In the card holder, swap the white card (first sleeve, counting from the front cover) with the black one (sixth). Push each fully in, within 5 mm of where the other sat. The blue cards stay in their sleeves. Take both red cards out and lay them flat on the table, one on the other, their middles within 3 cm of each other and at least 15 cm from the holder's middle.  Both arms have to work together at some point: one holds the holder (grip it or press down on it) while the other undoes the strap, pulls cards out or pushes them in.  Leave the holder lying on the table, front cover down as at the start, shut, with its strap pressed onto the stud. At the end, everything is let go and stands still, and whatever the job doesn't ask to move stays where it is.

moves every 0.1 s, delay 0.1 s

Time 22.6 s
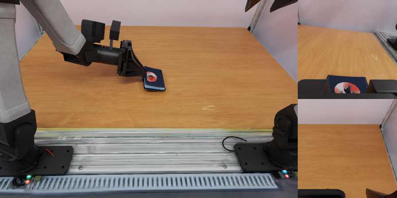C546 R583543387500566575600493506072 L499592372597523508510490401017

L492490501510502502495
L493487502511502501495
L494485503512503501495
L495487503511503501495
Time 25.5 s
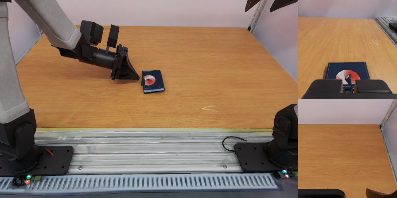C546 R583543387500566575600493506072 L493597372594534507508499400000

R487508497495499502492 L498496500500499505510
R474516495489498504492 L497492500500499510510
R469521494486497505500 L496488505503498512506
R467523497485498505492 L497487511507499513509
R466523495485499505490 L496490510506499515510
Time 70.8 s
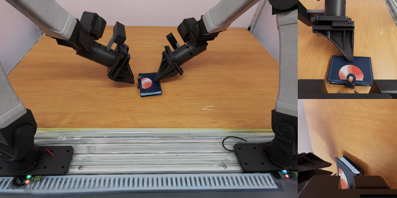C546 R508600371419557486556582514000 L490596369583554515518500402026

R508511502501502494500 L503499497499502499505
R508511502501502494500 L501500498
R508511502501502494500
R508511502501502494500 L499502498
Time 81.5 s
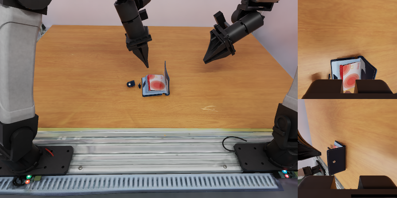C546 R550583377422562488560579513008 L503586375531595498595469505000

L530508501
L526506502500497502500
L524506502500496502500
L524509500500497502500
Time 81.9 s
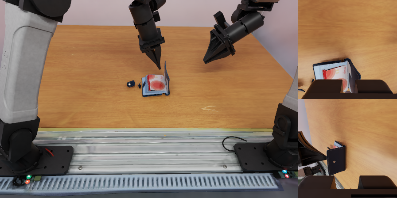C546 R550583377422562488560579513008 L513587376532595498595468504000

L524512498499497503500
L523514498499498503500
L523514498499497503500
L521517498499497503500
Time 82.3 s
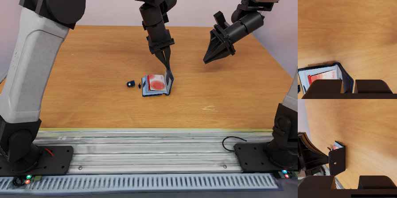C546 R550583377422562488560579514008 L520589376532595498595468504000

L520519498499497503500
L519521498499498502500
L519522498500498502500
L516522499
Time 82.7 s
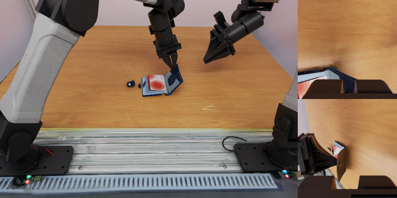C546 R550583377422562488560579514008 L526593376531595498595469505000

L513521499
L510520499
L509521499
L503509498500498502500
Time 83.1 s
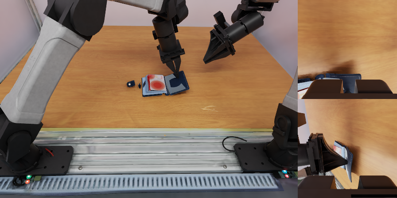C546 R550583377422562488560579514008 L529598377531595498595469505000

L497498496499498503500
L493487496
L492479498
L491476499503498493520
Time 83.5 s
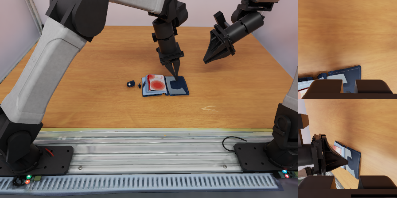C546 R550583377422562488560579514008 L528599375528596495596472506000

L489473499505499487520
L484473496503499485513
L488479495501500490500
L490486491500501492519
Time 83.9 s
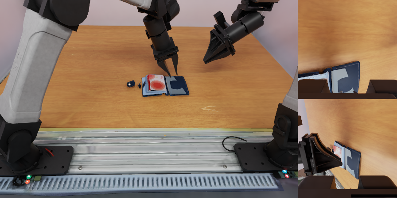C546 R550583377422562488560579514008 L524594376538592500592462507020

L493490490500501492519
L491489489499501492509
L491487493500501491500
L491486494501501491500
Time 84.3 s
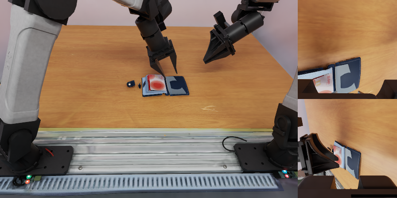C546 R550583377422562488560579514008 L522593374545589499589455507040

L492486493501501491500
L493487492501501493500
L495489492500501495500
L497491494501501497500
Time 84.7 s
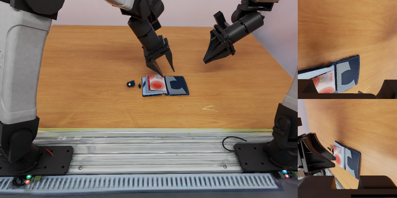C546 R550583377422562488560579514008 L520591374551586499586449507040

L499492495
L498493496
L498493496
L498492496
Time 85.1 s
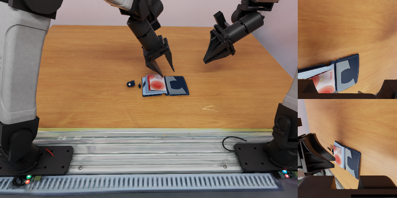C546 R550583377422562488560579514008 L519591373552585499585448506040

L499493497
L500496498
hold
L500502498
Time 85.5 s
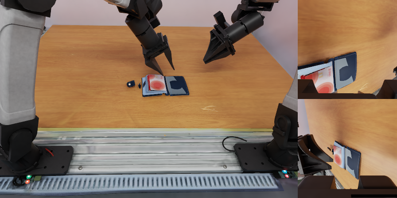C546 R550583377422562488560579514008 L519588373553585500584447505040

hold
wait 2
L502507500
L504513500
L505518499
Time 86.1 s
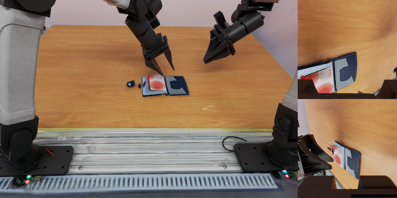C546 R550583377422562488560579514008 L519589373554584501584446505040

L504524498
L502523497497499502500
L501522496495499503500
L500523495495499504500
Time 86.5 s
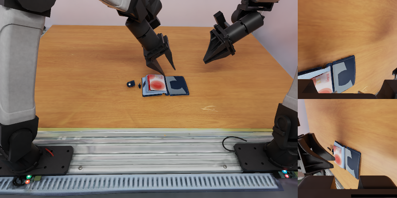C546 R550583377422562488560579514008 L520590374556583503583444503040

L501523495495499504500
L501524496495499503500
L500526495495499503500
L496524495495499504500
